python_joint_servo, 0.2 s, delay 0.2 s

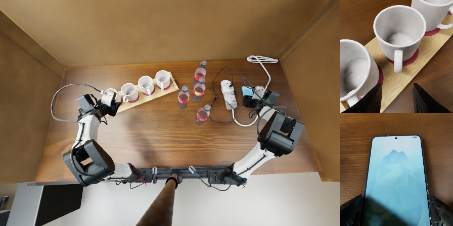R joints -29 122 69 4 -18 -17, 473 -453 18, 69 -4 -72, -8 -100 -2, 70. L joints 30 95 60 -22 35 42, 392 365 128, 68 -27 -68, -37 -93 0, 32. Camera 56 25 879, 34 4 -94, 1 -100 -4
right.servo_j([-0.507, 2.131, 1.204, 0.069, -0.307, -0.289])
right.gripper.move(0.070)
left.servo_j([0.528, 1.658, 1.049, -0.384, 0.615, 0.733])
left.gripper.move(0.032)

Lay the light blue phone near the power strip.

right.servo_j([-0.488, 2.168, 1.253, 0.134, -0.278, -0.248])
right.gripper.move(0.028)
left.servo_j([0.517, 1.674, 1.048, -0.378, 0.623, 0.727])
